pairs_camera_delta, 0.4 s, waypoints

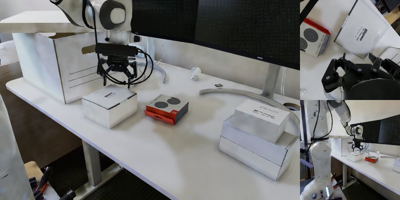R -128 -52 923, -8 91 41, -99 -10 2, 88. Camera 472, 0 -88 -48

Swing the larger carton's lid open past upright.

position x=+1 y=+13 z=-2 rotation rx=-0.1 ry=+0.3 rz=-0.3 grip=-1
